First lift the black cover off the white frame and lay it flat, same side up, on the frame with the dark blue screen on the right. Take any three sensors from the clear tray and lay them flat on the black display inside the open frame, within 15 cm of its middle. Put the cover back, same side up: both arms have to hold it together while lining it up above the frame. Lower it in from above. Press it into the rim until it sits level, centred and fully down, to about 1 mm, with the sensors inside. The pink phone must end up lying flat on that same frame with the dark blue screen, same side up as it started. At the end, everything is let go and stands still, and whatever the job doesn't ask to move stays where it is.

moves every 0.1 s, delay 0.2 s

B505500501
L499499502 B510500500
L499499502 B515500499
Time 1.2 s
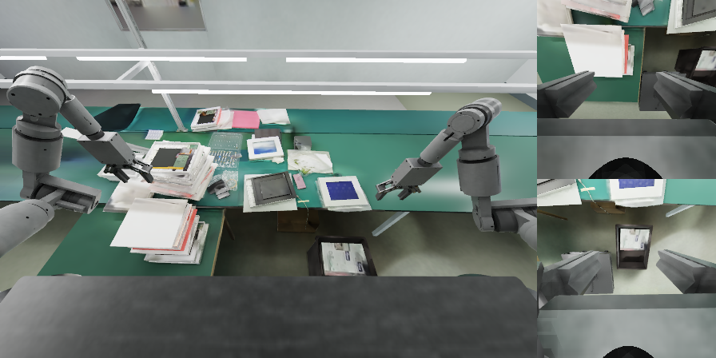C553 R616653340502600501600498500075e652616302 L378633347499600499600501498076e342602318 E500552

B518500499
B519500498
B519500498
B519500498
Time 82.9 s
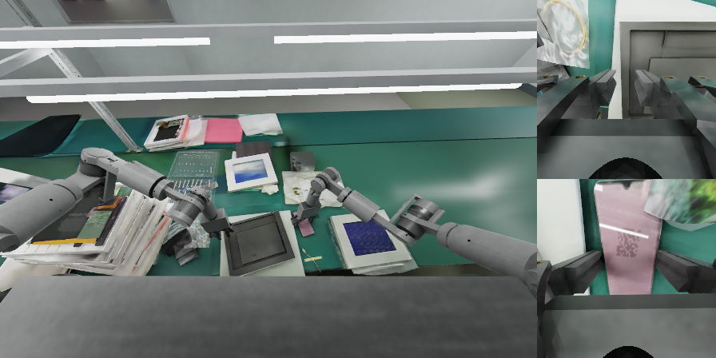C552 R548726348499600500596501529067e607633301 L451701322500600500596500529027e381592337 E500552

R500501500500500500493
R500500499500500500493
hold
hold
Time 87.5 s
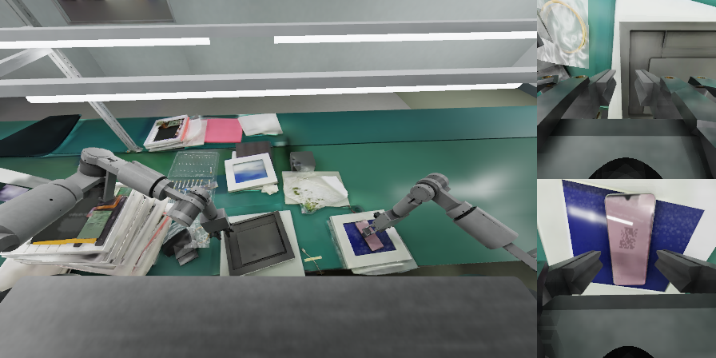C552 R625703329500600500595500531072e675618273 L451701322500600500596500529027e381592337 E500552

R500489501
R501496500
hold
hold
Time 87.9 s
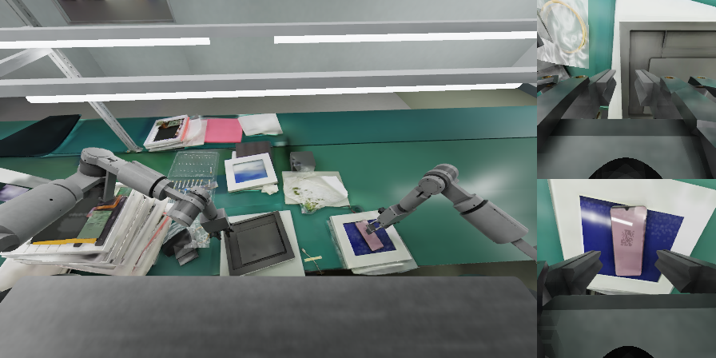C552 R625698329500600500595500531072e676616275 L451701322500600500596500529027e381592337 E500552

hold
hold
hold
hold
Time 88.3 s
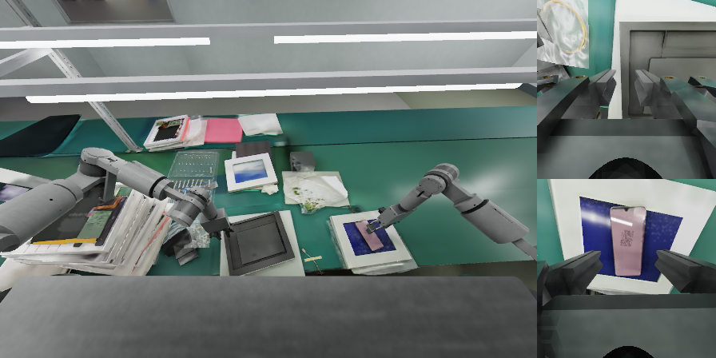C552 R625698329500600500595500531072e677616275 L451701322500600500596500529027e381592337 E500552

hold
hold
hold
hold
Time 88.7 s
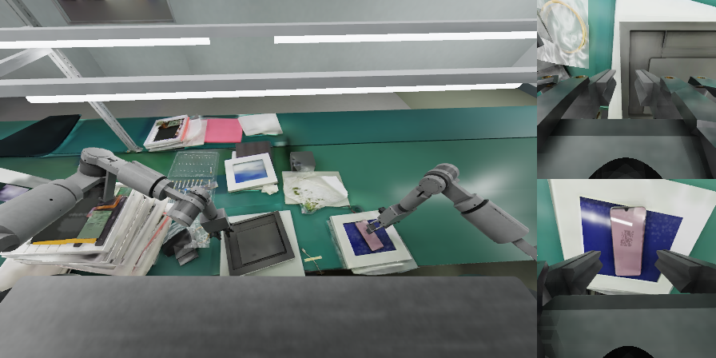C552 R625698329500600500595500531072e677616275 L451701322500600500596500529027e381592337 E500552

hold
hold
hold
hold
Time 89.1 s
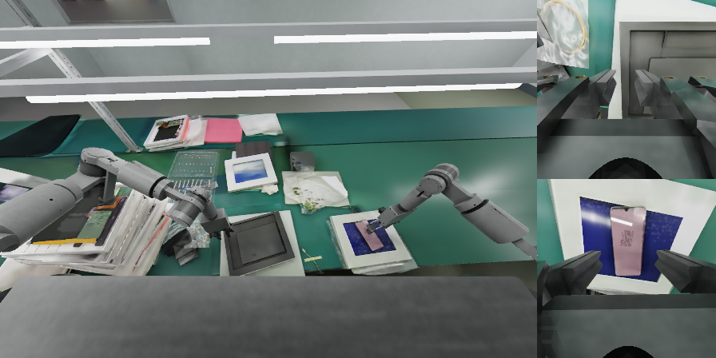C552 R625698329500600500595500531072e677616275 L451701322500600500596500529027e381592337 E500552

done
